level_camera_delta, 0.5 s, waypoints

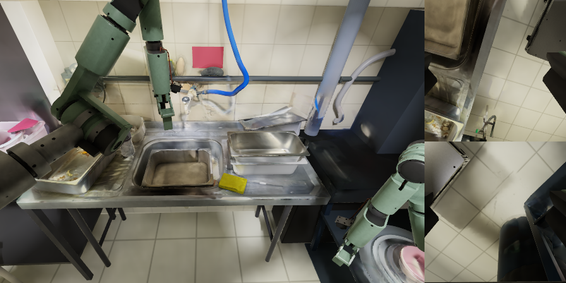R 391 603 286, -4 100 0, 70 3 71, 75. L -130 302 504, 1 100 0, 36 0 -93, 75. Base. Camera 801, 1 60 80, 100 -2 0

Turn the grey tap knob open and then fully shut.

R500500500 L500500500500500500500 B525506499
